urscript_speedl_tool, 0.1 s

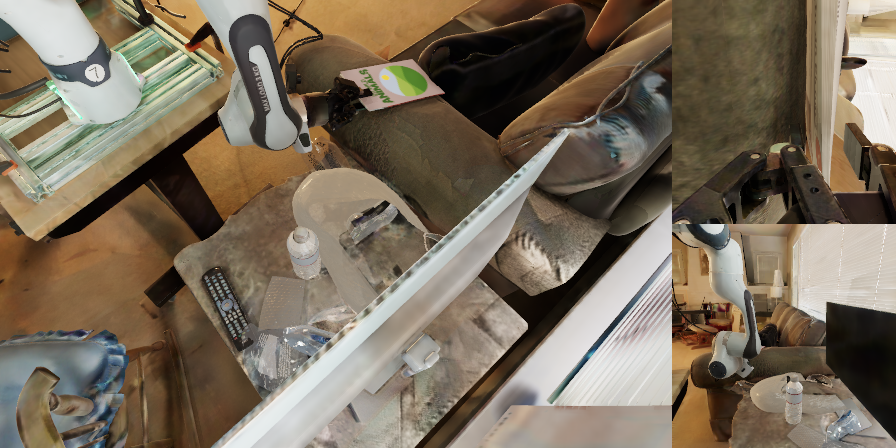R 70 649 666, 88 18 44, 14 -98 14, 34. Camera 814, 0 89 45, 100 0 0

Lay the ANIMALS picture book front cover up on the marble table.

speedl(in_tool([0.000, 0.000, 0.000, 0.00, 0.00, 0.00]), a=5)
rq_move(255)
